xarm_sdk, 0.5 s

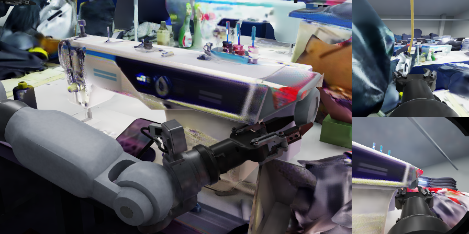R 334 -938 141, 79 -55 26, -60 -79 13, 46. L 655 205 226, 95 -14 -28, -15 -99 0, 90. Camera -294 -1108 419, 76 51 -40, 56 -83 0
right.set_servo_cartesian([334.4, -938.4, 141.5, 27.2, -73.1, 116.8])
right.set_gripper_position(440)
left.set_servo_cartesian([654.9, 205.1, 226.1, -179.3, -74.0, -9.2])
left.set_gripper_position(850)

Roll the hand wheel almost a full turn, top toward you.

right.set_servo_cartesian([353.8, -925.5, 130.1, 32.5, -73.5, 114.0])
right.set_gripper_position(427)
